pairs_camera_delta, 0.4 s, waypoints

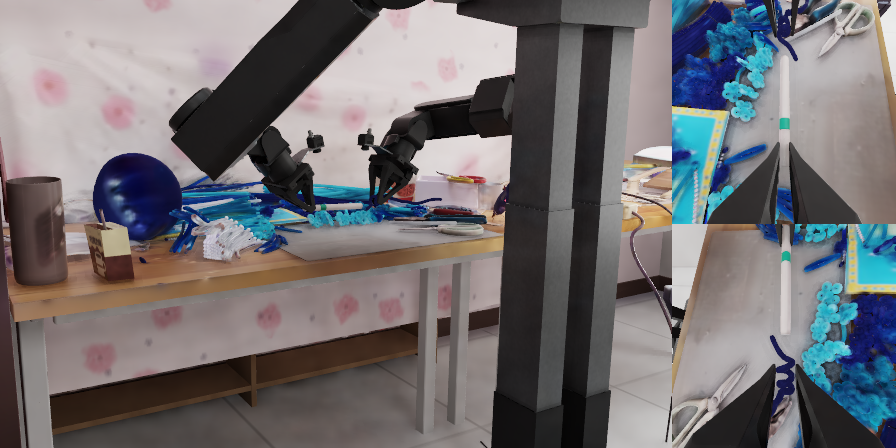R 88 -54 1515, -41 89 -21, -58 -8 81, 22. L -54 -35 1415, 50 71 49, 57 15 -80, 10. Camera 296, 0 -98 -19

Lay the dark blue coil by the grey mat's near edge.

R: position x=+3 y=+15 z=-59 rotation rx=-0.9 ry=+0.8 rz=+1.5 grip=-3 | L: position x=+1 y=-5 z=+25 rotation rx=+0.6 ry=+5.3 rz=+1.0 grip=-10
